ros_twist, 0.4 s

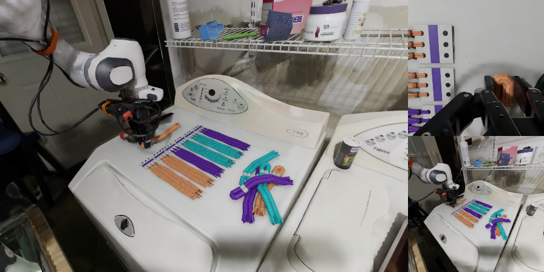R 475 96 21, -11 0 -99, -1 100 0, 30. Camera 194 -488 446, 59 58 -57, 66 -75 -8

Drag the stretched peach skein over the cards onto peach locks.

twist: {linear: {x: 0.000, y: 0.001, z: 0.052}, angular: {x: 0.01, y: -0.16, z: 0.00}}
gripper: {position: 0.042}
